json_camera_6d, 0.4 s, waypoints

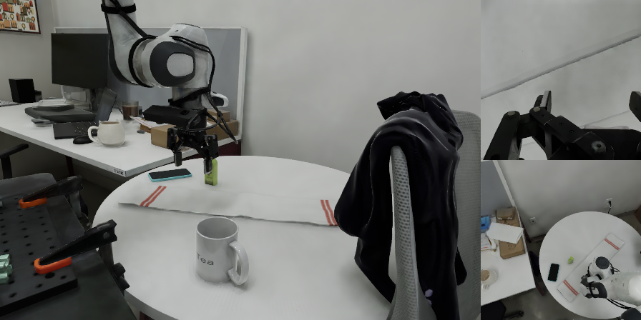R -124 27 789, -3 94 34, -87 -19 45, 88. Camera 404, 5 -95 -32
{"arm": {"position": [-0.124, 0.027, 0.789], "rotation": [-0.490, 0.282, -0.824, -0.871, -0.194, 0.452], "gripper": 0.088}}

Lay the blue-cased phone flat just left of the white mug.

{"arm": {"position": [-0.201, -0.007, 0.946], "rotation": [-0.881, 0.106, -0.460, -0.469, -0.307, 0.828], "gripper": 0.088}}
